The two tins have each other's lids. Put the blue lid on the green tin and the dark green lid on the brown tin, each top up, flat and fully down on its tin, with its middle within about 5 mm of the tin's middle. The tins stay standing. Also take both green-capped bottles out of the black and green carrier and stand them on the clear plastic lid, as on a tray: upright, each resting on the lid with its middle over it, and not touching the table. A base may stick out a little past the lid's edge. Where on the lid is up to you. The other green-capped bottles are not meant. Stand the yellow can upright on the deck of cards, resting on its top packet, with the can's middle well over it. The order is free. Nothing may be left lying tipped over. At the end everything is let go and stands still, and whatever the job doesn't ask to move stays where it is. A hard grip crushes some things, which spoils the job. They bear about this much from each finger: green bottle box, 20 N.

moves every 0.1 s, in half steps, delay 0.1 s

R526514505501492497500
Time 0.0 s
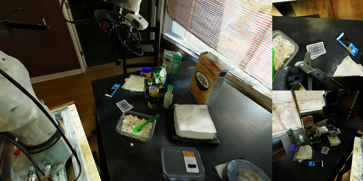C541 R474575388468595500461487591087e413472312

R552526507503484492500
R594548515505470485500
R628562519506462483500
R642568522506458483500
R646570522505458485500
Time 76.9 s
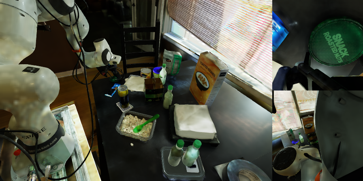C541 R461661471523596515445500583087e419517386

hold
hold
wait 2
R498498501500500500481
R498498501500500500481
R498498501500500500483
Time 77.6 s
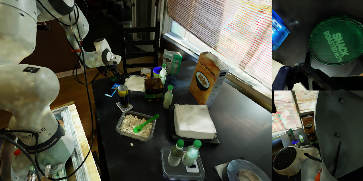C541 R461660471523596516445500584083e419517386

R497502497498500501485
R499502496498500501485
R499502496498500501485
R499472498
R499444498
R505414496498504501490
R508394493498508501490
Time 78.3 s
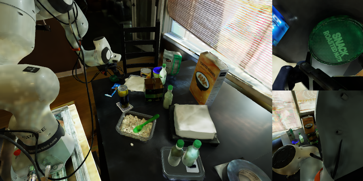C541 R462655472524596517446499584083e419514384

R536404488496514501490
R561424487496518501490
R605444489496526501490
R636456492496530501490
R657462501496532501490
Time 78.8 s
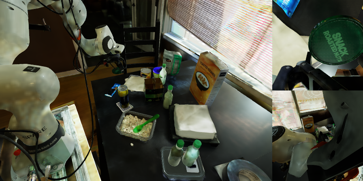C541 R474639471526596513456499590083e421506379

R663462509497532503490
R655464517497530503490
R645472520496528501490
R632480524498524501490
R622488527498522501490
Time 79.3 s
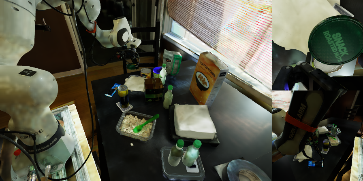C541 R503629470527596508475499597083e432508379

R614496528498522501490
R610500530496522501490
R598512530498522501490
R588524532498520501490
R567544529497520499490
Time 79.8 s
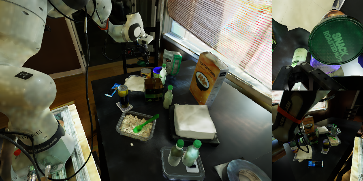C541 R520626472527596504488499599083e439515382

R553560526497522499490
R535570525497520499490
R524574523498518501490
R515566518498514501490
R511558513498512501490
